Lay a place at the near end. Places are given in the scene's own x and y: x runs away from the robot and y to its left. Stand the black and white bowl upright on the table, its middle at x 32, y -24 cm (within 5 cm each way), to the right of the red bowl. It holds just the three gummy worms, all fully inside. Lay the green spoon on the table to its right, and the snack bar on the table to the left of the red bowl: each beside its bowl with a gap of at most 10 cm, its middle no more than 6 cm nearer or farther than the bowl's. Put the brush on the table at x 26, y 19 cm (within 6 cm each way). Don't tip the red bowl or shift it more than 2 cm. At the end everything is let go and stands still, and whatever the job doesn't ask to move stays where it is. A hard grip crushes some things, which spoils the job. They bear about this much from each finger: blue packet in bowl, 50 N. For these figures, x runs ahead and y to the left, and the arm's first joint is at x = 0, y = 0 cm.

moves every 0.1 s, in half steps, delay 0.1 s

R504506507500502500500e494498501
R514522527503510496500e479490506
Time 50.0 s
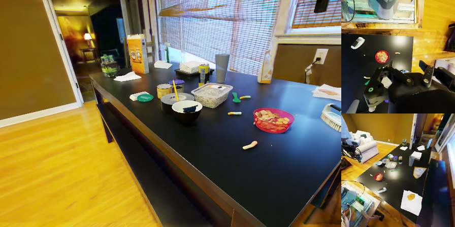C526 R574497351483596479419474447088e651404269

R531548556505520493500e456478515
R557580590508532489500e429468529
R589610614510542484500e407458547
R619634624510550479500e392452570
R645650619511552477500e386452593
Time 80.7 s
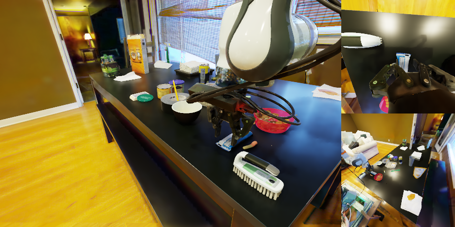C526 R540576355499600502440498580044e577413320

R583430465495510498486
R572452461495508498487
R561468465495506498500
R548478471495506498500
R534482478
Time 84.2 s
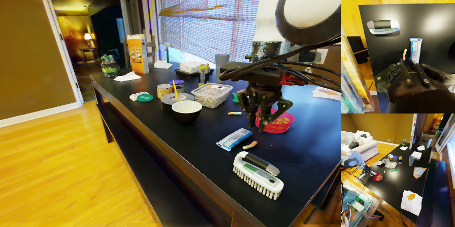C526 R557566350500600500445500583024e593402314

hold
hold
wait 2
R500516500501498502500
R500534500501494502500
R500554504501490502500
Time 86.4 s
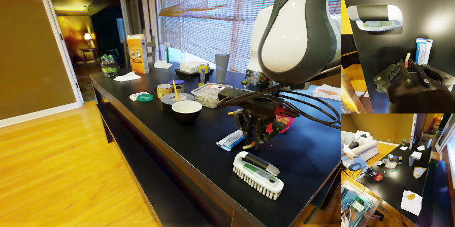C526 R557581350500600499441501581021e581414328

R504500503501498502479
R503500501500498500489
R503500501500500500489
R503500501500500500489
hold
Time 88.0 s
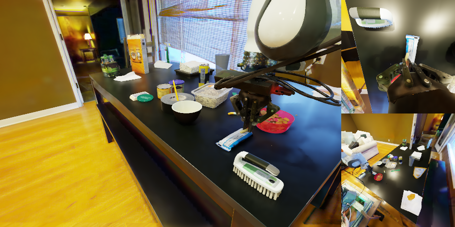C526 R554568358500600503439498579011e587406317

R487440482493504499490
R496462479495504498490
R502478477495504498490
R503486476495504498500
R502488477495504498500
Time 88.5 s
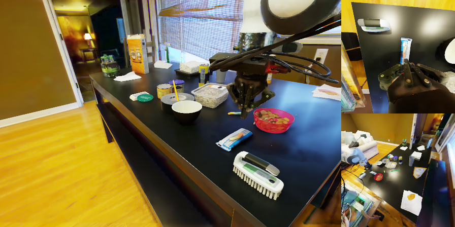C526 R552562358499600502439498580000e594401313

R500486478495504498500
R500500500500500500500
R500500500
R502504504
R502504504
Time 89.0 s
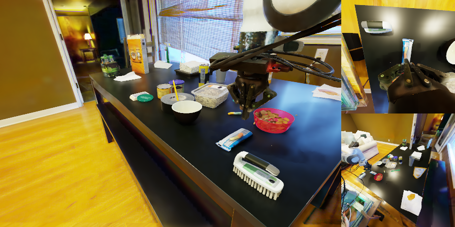C526 R552561356500600501440500580000e595401313

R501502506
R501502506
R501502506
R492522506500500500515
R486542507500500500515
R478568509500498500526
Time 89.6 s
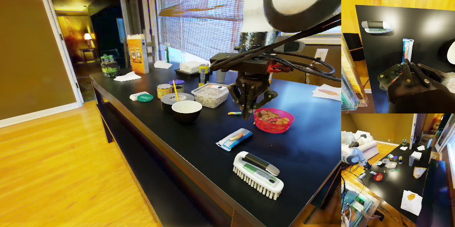C526 R552562355500600500440500580012e593402314

R473590514500496500517
R479594517501496497514
R485590519501498497507
R488572517
R489556514
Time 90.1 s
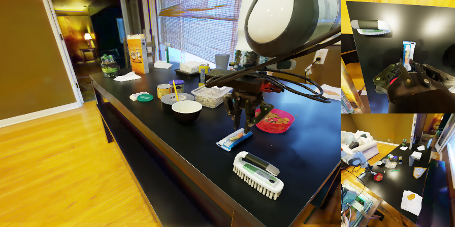C526 R550573356500600500440500580029e584408318

R489540510
R488532508
R490528507
R492526506
R492524506
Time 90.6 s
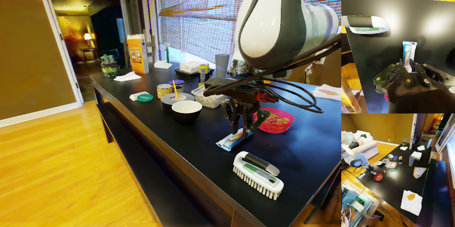C526 R549576356500600500440500580029e581411321

R492522506
R492520506
R492520506
R494520505501498502470
R496518504500498500470
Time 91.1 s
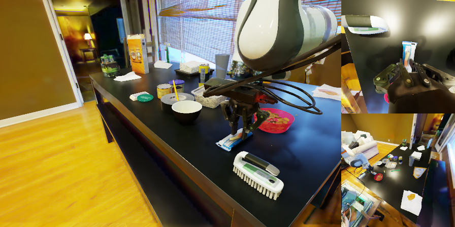C526 R549577357500600500440500580026e580412322

R497514504500500500474
R497508504500500500484
R498506501500500500489
R500506500500500500489
R500506500499500498489
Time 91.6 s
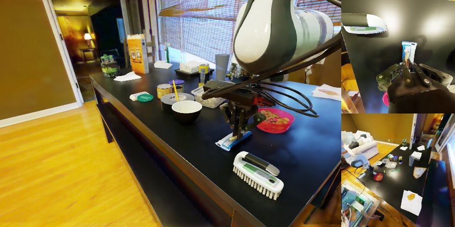C526 R548578357499600500439499579011e579413323

R502506499
R502506499
R502506499
R502506499
R502484499
R500462500
R493428508
R483398511
R474386511
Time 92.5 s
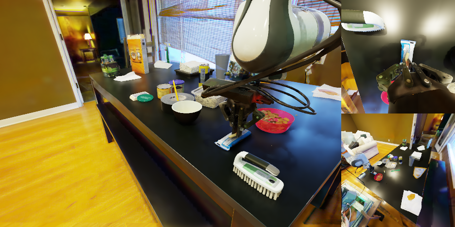C526 R548575361501600502438499579011e580411321

R470386504495504503490
R484416490495504503490
R498446483494504501490
R508468476495504498490
R512480476494504496490
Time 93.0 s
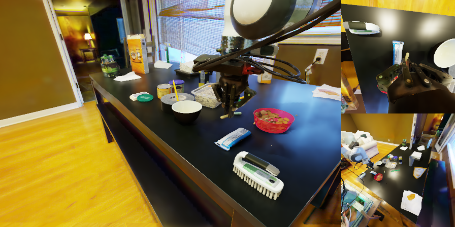C526 R543563365498600502438497578011e587405315

R513484473496504496490
R512482474496504496490
R509482478
R507484483
R504488489
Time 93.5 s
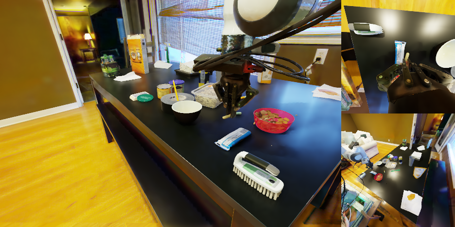C526 R544561362501600501439500579011e589404314

R503494496
hold
hold
R500504504
R500504504
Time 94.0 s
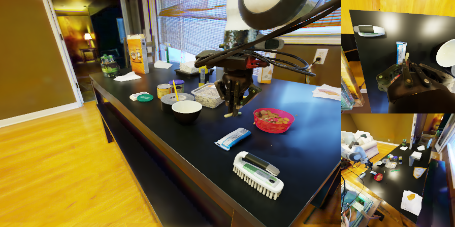C526 R544560361500600500439500580011e590403314

R500504504
R500504504
R500504504
R500504504
R500504504
R500504504
R485504519500506500490
R471504535500510500490
R450504557500518500490
R435504571500522500490
R432508570498524501490
R429510572498526501490
R426514571498526501490
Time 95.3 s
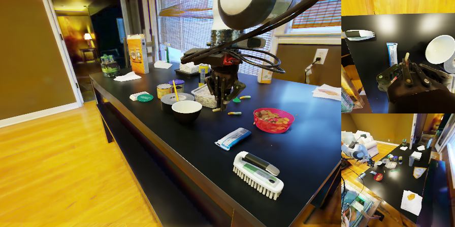C526 R536559372500600501449499586011e585406316

R423514570497526499490
R420514572497526499490
R418514573496528502490
R418514573496526502490
R422530571496526502490
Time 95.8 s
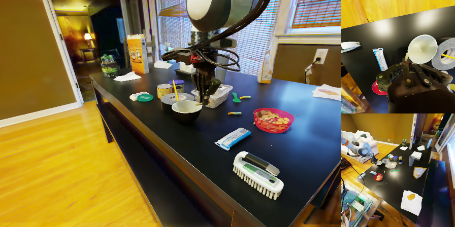C526 R524559385501600502462499593011e577413319

R425542565496524502490
R436548550496520502490
R450560530496514502490
R463564512496508502490
R470560499495506503490
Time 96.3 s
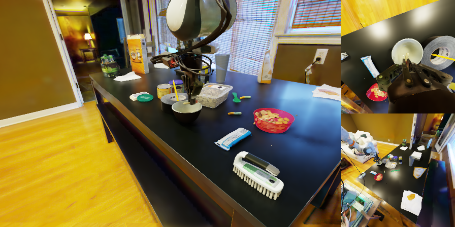C526 R517565394502600502472498596011e569421323

R475552495496504504490
R476538497496504506490
R475532499496502506490
R475528499497502508490
R475528499497502508490
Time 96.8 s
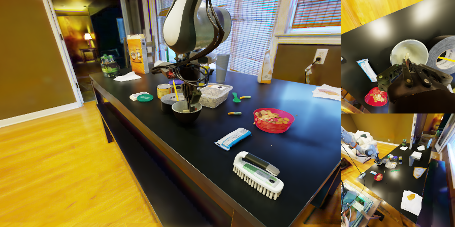C526 R517571394504600501473500596011e565426324

R477530498499502507490
R477526498499500507490
R477524498500500509490
R477524498500500509490
R477520498500500509490
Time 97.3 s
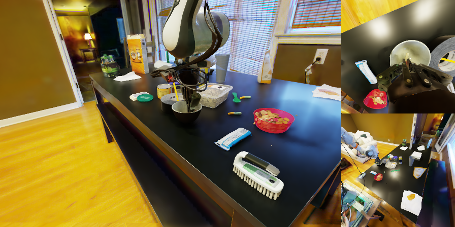C526 R517574394504600501473500596011e564428325

R478516500499500507490
R478512500497500508514
R478510500498500510511
R479510497497500508511
R480510496497500508500
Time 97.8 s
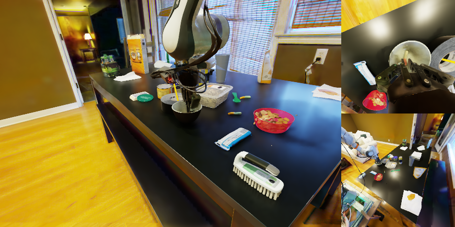C526 R516575394503600501474500597023e564429326

R483510497499498507500
R489508501
R494506501
hold
hold
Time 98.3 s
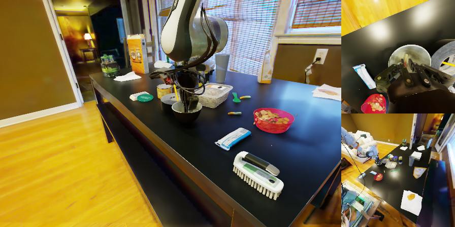C526 R514576394500600500473500596022e564429327

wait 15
R502478499500504500500
R502456499500508500500
R504418498500514500500
R507384496499520498500
R541396493496524497500
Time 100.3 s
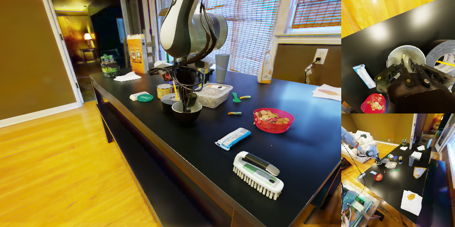C526 R512570396498600502477498597022e565427326

R576420491496526496500
R598452491495524494500
R614480494496522493505
R615494493496520493505
R608498497497520495500
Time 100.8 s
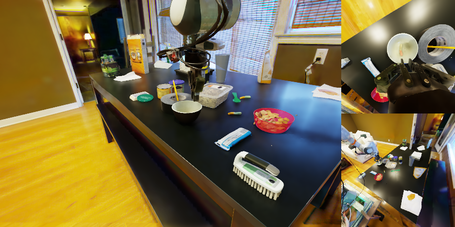C526 R525561398499600501489499599027e572419323

R606498502499520498500
R604498506500520500500
R599496506501520502500
R599494506499520503505
R597494505499518503505
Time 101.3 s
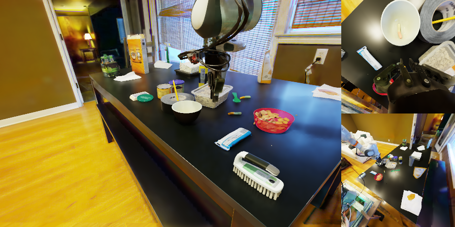C526 R543564400502600501501499600028e576416325

R588492505499514503500
R564490502499510503500
R552490501499508503500
R542490499500508504500
R540490500500506504500
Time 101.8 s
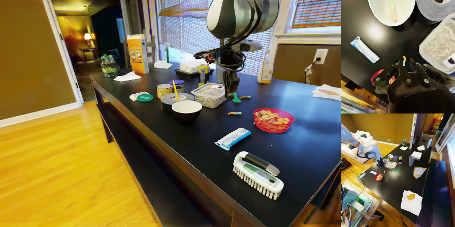C526 R556565402502600500508500600032e579414328

R540490500500506504500
R536490500
R524488499
R521488498499504503500
R519488497
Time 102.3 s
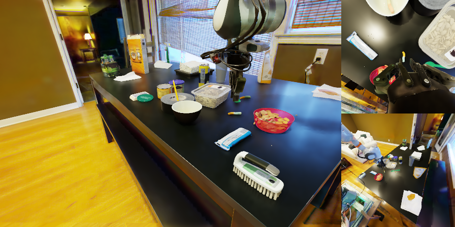C526 R561565403501600500511500599032e581414329

R521490498
R524490499499504503500
R522488500
R517488498
R513486498
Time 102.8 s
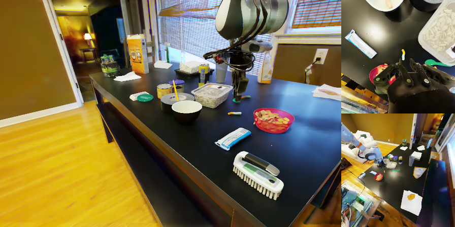C526 R564565403502600500513500599032e582414329

R507486496
R505486497
R505488497
R507488496
R507488496
R505490497
R502494499
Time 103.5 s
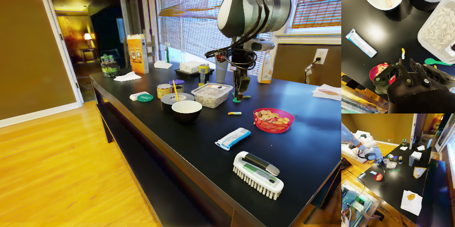C526 R565564403501600500513500599032e583413329

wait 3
R500504500
R500504500
R500504500
R498504501
R498504501
R498504501
R498504501
R495524503502502499500
R489546505502504499500
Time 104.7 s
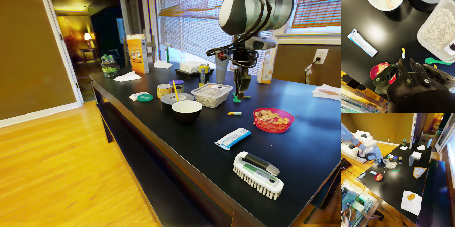C526 R565563403500600500513500599032e583413329

R488570506
R488590511499506498500
R490586516
R492576520
R493556521
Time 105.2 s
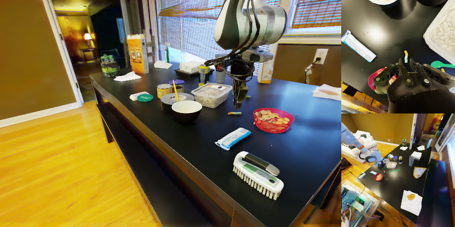C526 R563575401500600500516500599032e578418333

R492538520
R490526516
R489518514
R490516512
R492516511
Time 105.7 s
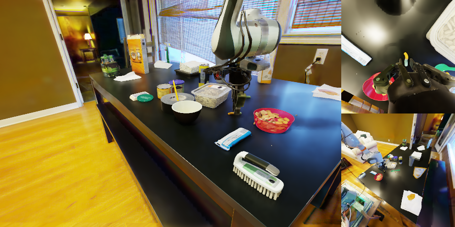C526 R563580402501600500516500599032e576423336

R492514511
R495512512
R495510512
R495508512
R494508510501500502468
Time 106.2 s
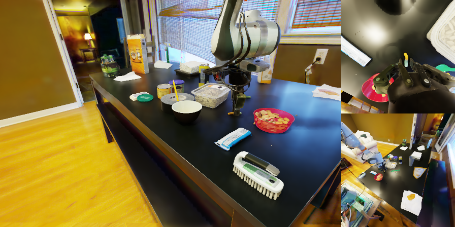C526 R563580403501600500516500599032e576423337

R494508510501500502468
R496506506500500500471
R497504504500500500481
R498502501500500500490
R498502501500500500490
